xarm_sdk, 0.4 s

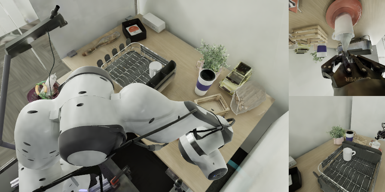R 559 -175 354, 54 68 -49, -77 64 5, 16. Camera 134 -315 1168, 38 37 -85, 70 -72 0
arm.set_servo_cartesian([558.9, -174.5, 353.7, 174.5, 60.8, -134.7])
arm.set_gripper_position(154)

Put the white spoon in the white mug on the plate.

arm.set_servo_cartesian([566.0, -172.2, 325.5, 176.1, 61.8, -133.5])
arm.set_gripper_position(0)
